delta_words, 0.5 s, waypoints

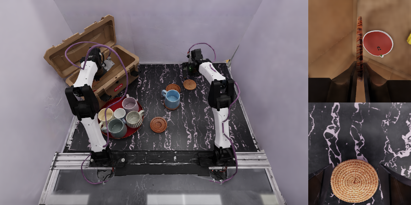R 242 802 709, -8 82 57, 99 0 13, 74. L -405 711 612, -29 87 40, 72 47 -51, 7. Camera 852, -2 86 51, 100 3 0

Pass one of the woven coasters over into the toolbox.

R up 7 tipaway 1 open 1 L left 1 down 41 near 5 tipnear 3 open 16
